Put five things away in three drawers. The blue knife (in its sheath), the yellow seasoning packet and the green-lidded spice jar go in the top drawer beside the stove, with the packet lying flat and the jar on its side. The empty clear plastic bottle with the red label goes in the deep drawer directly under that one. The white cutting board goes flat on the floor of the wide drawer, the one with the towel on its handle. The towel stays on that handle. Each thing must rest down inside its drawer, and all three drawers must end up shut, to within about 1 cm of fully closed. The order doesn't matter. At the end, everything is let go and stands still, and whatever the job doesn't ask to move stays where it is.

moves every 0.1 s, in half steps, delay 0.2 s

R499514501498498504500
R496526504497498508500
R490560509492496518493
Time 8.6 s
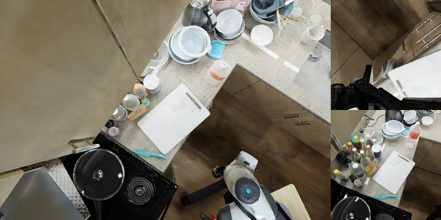C585 R564762218511599506403512478089e611672109

R484590512489492526493
R481626518484490536489
R478648520481488542494
R475660523481488544489
R475664526481488544494
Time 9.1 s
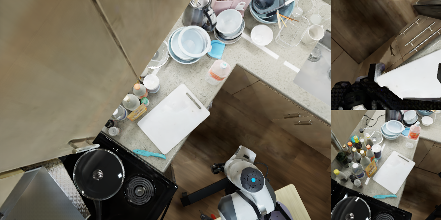C585 R562772219501600501403501475080e611672113

R472664529481488544489
R470662530482486546494
R470662533482486546487
R470660541484488545493
R468658545485494546489
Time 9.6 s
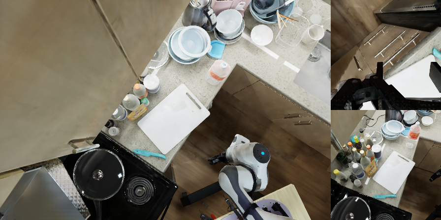C585 R557804220469594484411466471063e604676137

R467658547487498550500
R459654538486510559494
R452650533487518566500
R448646529489530570500
R445642529490538575500
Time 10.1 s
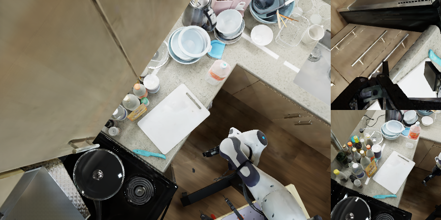C585 R552834223443578475426438475050e598691165

R444640527491544576500
R442640529492548578500
R442636532493548575500
R442632534494546573500
R439610537496540561500
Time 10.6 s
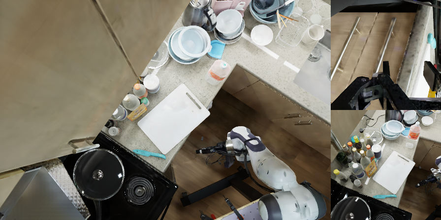C585 R543860223411544488456410497049e607720188

R435592538498534551500
R430558540501524534500
R428530539503516521500
R429510538504510513500
R435498535504506507500
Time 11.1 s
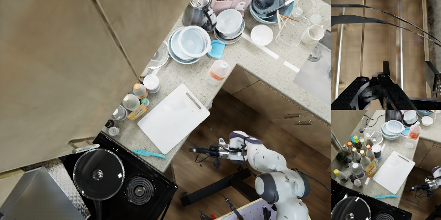C585 R532880224401514506487401508049e616754197

R444498527
R448502520
R457508515
R461510514
R471510513
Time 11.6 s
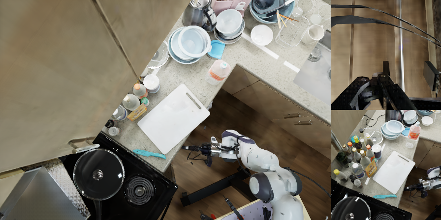C585 R521880228401508508492400506049e612760196

R480508513
R490508512
R495506513
R497506511
R497504511
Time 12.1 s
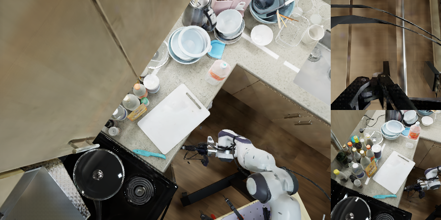C585 R517880228401508508492400505049e610762196

R498504510
R497504508
R498502504
hold
hold
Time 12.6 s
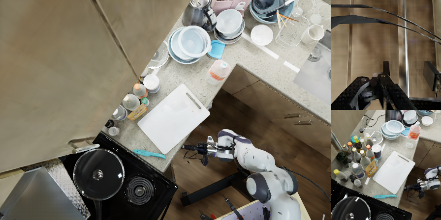C585 R516881229401509509491401506049e610762196

R500500500500500500460
R500500500500500500460
R500500500500500500460
R500500500500500500465
R500500500500500500475
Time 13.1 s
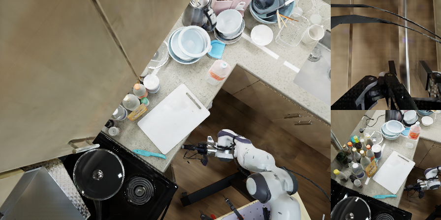C585 R516881230401509510491401506030e610762196

R500496500500500503485
R499494501500500503488
R499494501500500503488
R499494501500500503488
R499494501
R499494501
R499494501
R499494501
R510494493499498501490
R519494485497498500490
R547494468493494495490
R573494449490492493490
R609494421486488488490
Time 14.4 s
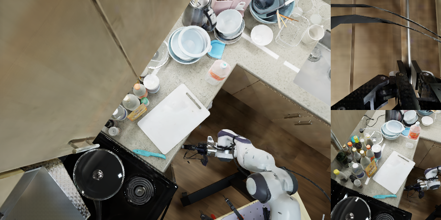C585 R516882229401510510490401506013e610761196

R642494400484484482490
R661492385481480479490
R671492378478480476490
R671492378476480473490
R669492380474480472490
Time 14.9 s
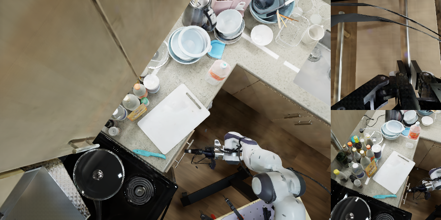C585 R530882220401516504485402512013e614755197

R666494382472480469490
R662494384469480466490
R659494386466480463490
R656494389465480462490
R646494396468482465490
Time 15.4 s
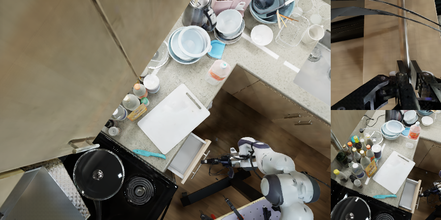C585 R555882203405528490470407523013e620744196

R636494402472484466490
R618494413478488474490
R605494422484490480490
R591494433489492485490
R582494438492494488490
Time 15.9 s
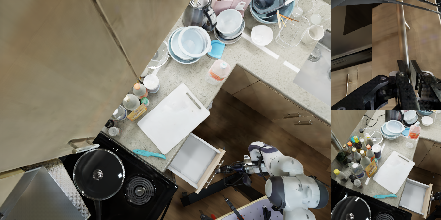C585 R574881189410539478456416533013e621737195

R573494446495496491490
R567494449496496493490
R561494454497496494490
R557494456499496496490
R550494462
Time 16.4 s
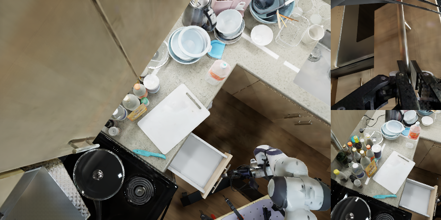C585 R585881182413542475452420536013e623735194

R544496465
R538496470
R532496473
R531496474
R529496476
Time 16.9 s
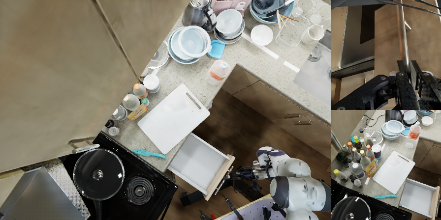C585 R588881179413542475451421536013e625735194

R529496476
R529496476
R529496476
R529496476
R529494476500496497522
R529492476500496497522
R539486480500494497521
R542476486501492499511
R547452503503482497500
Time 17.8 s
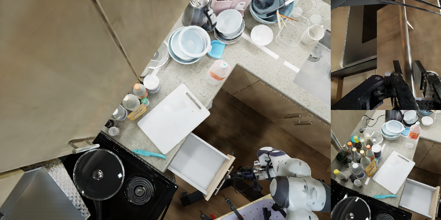C585 R590882179413543475450421536027e625735194

R551430523506472495500
R550398552509452492500
R544370574510438488500
R513356583512436484500
R489354583512440478500
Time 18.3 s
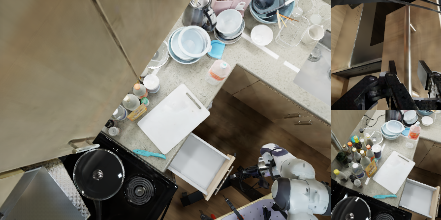C585 R597878181418547467444422528034e625731193

R452364566511462476500
R429378549511482476500
R404394531512510475500
R392408518512528472500
R375412515515542472506
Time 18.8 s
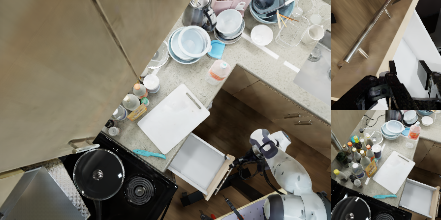C585 R591856202438561451429430502034e608709183

R368410513517546474506
R364408514517548474505
R365406516517548474500
R368406518517548474500
R370410519518548475500
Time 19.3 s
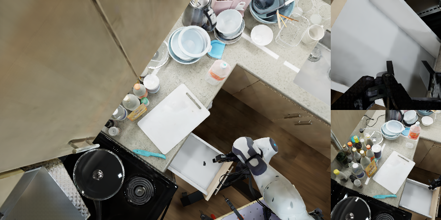C585 R568845210440574470420441513040e599694169

R372414523518548475500
R374418526517548477500
R375426536515544481500
R375432550513542485500
R375444571510538491500
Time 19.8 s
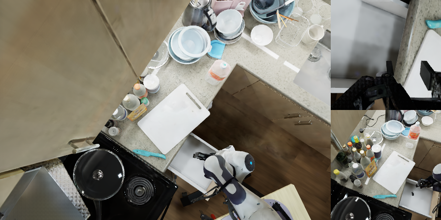C585 R540831218449586498418453532041e591684152

R376454587509534492500
R377468600507530493500
R377480605506530495500
R376486611506528495500
R373488614506528495500
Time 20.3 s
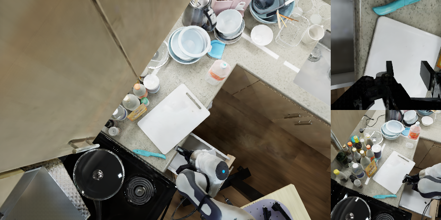C585 R512817231457589517426455550041e582685148

R371488616507528493500
R369486615507528493500
R366486612506528492500
R366486612506526492500
R366490615505524490500
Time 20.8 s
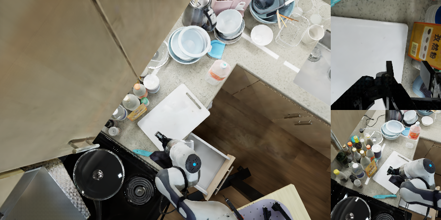C585 R488811249462588529437453562041e566696150

R366494617505522490500
R376506611505516490500
R387516604505510490500
R413524583505506490500
R435526568503502492500
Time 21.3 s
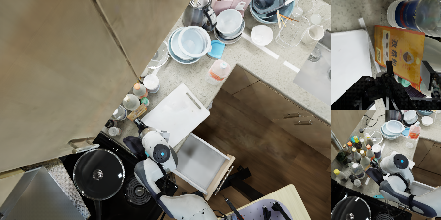C585 R465807264468588535447452570041e552713153

R464520549503500492500
R486512535503498492500
R499504523500498492500
R505500514500498492500
R508498509500498492500
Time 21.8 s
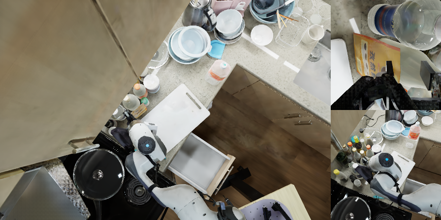C585 R452811274469587537449451571041e548734161

R512500508500498492500
R511502506499500493500
R508502503
R504502502
hold
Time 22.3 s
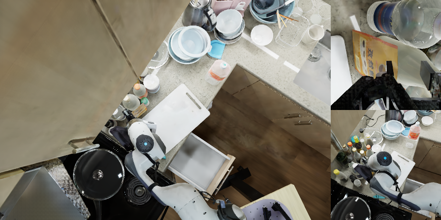C585 R453810276471588537447453571041e548736162

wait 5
R501504499500498500500
R503510500
R503524500500496500500
R504536502500492500500
R506550503501490501500
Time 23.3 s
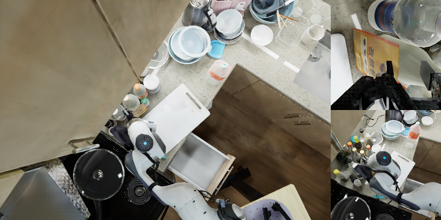C585 R453811276472589537447454571041e548737163

R504558504501490501500
R500554503503490503500
R497548503503490506500
R493534501503492506500
R493522501503494506500
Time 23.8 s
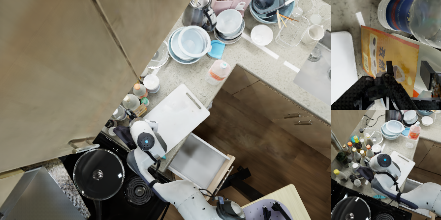C585 R455820276473590536444456570041e548741164

R493510501503494506500
R490502501503494506500
R493498498503494506500
R496496496503494506500
R502496487503494506500
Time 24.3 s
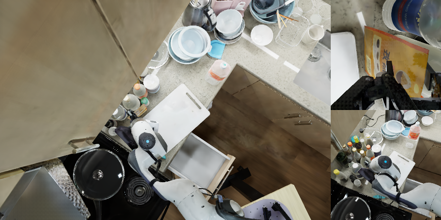C585 R456824276473590536444455570041e548742164

R509496478501496504500
R521496464500496506500
R529494452498496504500
R538494438497496503491
R543494428497496503491
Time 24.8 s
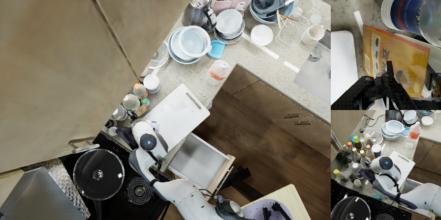C585 R456824276472588538444453568041e548741163

R549500423496496504483
R553504419496496504490
R551508423496496504485
R550508427497496503492
R541504438497496503491
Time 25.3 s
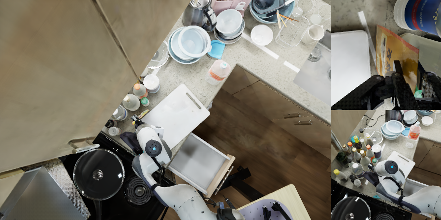C585 R462826269472588538444453568020e547731159

R533500448
R524494459498496504488
R518490467498496504490
R514488471500496503494
R511488474
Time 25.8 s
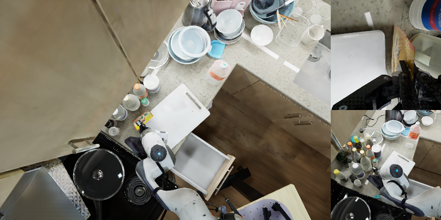C585 R466828264472589536444454569005e548725156

R508488476
R509488478
R512492481
R516502482
R519510488
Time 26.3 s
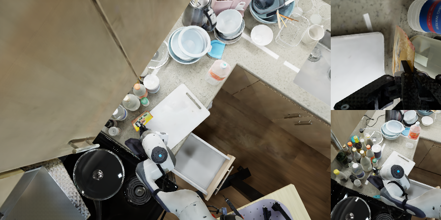C585 R466827262471588537444453568002e548723155

R516514494
R509512498
R501508501
R496502504
R494500505
